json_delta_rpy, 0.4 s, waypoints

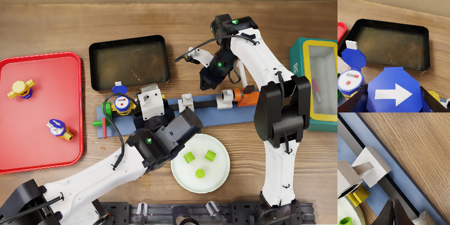R 380 -79 79, -24 34 -91, 73 -56 -40, 3. L 294 86 187, 84 25 -49, 31 -95 5, 44. Camera 24 35 906, 31 0 -95, -1 -100 0

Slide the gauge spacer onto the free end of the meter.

{"right": {"position": {"x": -10.3, "y": -0.4, "z": -11.4}, "rotation": {"roll": -0.7, "pitch": 2.3, "yaw": 0.6}, "grip": 0.01}, "left": {"position": {"x": 23.0, "y": -31.1, "z": -44.9}, "rotation": {"roll": 3.2, "pitch": 1.5, "yaw": -11.2}, "grip": 0.35}}
